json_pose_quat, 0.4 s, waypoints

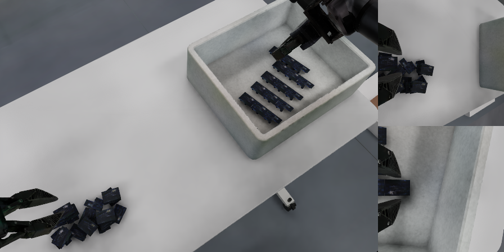R 575 -513 37, 41 10 -91, 23 -97 0, 37. L 480 185 100, 0 -73 -68, -100 1 0, 32. Camera 172 55 834, 38 -25 -89, -55 -84 0
{"right": {"position": [0.575, -0.513, 0.037], "rotation": [0.027, -0.969, -0.114, -0.216], "gripper": 0.037}, "left": {"position": [0.480, 0.185, 0.100], "rotation": [0.283, 0.646, -0.650, 0.282], "gripper": 0.032}}

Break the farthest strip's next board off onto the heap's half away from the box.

{"right": {"position": [0.574, -0.514, 0.041], "rotation": [0.024, -0.970, -0.113, -0.214], "gripper": 0.038}, "left": {"position": [0.480, 0.186, 0.102]}}
